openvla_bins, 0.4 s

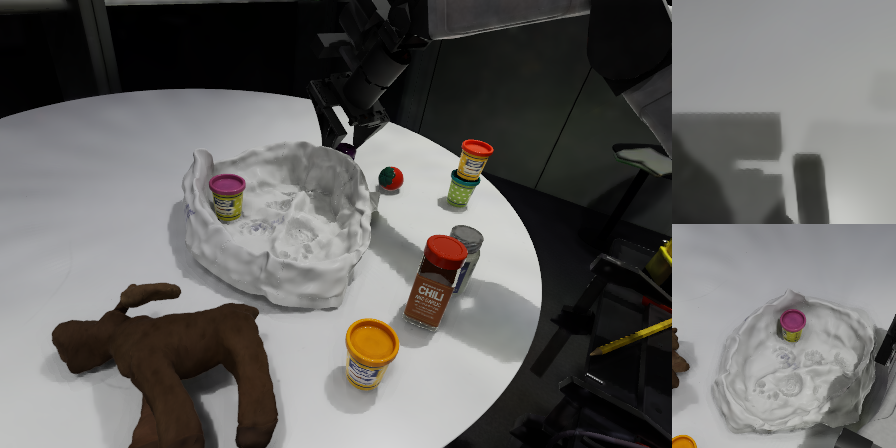R 13 -139 706, -49 39 78, 72 -33 62, 74. Camera 348, 13 -81 -57

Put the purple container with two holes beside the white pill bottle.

128 128 128 128 128 128 254
